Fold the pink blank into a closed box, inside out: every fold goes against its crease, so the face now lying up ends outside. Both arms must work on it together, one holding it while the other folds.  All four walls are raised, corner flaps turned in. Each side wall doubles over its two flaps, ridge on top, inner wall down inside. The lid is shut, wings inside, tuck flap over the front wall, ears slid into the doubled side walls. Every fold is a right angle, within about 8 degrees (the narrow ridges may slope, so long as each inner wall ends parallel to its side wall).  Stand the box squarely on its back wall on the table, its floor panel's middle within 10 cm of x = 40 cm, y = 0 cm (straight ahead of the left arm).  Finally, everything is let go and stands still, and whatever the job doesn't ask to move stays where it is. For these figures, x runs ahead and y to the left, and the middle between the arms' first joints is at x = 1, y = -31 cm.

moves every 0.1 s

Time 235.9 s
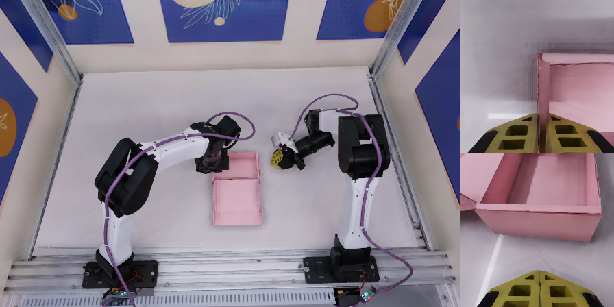C560 R530737376419554477483516597000 L483736374498598520600501502006

R511484489485499509500 L499500504500508500494
R511487491488501506500 L499500505500512500494
R508489493491501504500 L500500506500515500494
R504491495494501503500 L499500508500516500494
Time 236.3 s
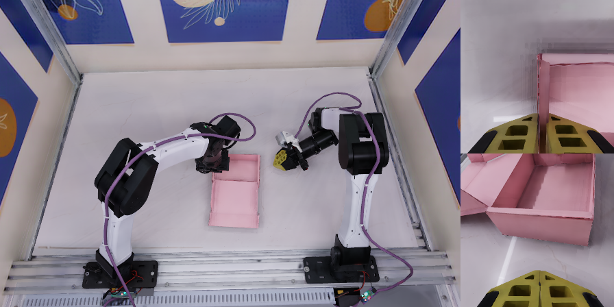C560 R532735374416547473481522596000 L483736374500598521600502493005

R503492497495501502500 L498500510500516500494
R503494498496501501500 L497500511500516500494
R504495498496501501500 L498500511499517499494
R504496499496501501500 L500500511499518499494
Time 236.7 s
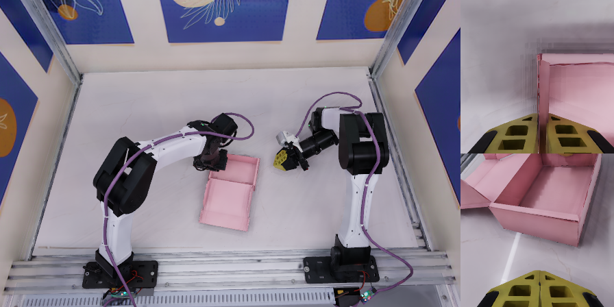C560 R532734373416546472481523595000 L482736376501598521598503482005

R503497500497501500500 L502500511499518498494
L503500509499514498494
L505500507499510498494
L506500506499506498494
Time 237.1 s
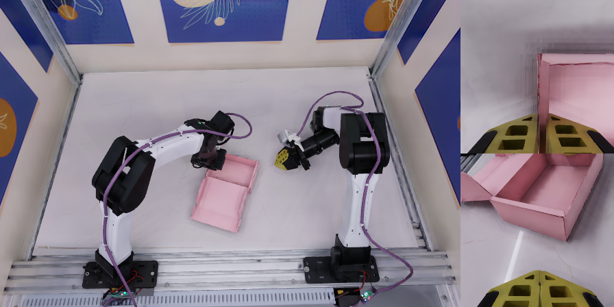C560 R533733373415545472482526595000 L481736377503598520595504470006

L505500505499504497494
L505500505499503497494
L505500505499503497494
L505500506499502498494
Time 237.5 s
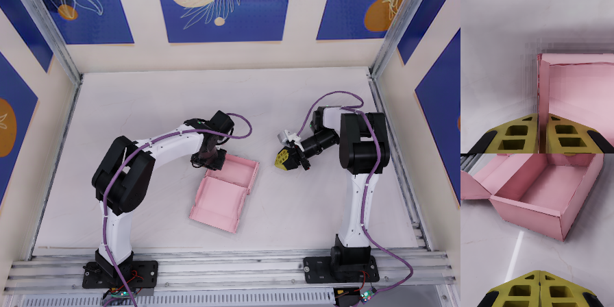C560 R533733373415545472482526595000 L481736378503598520594503467006

L505500505
L503500504
L501500500
hold
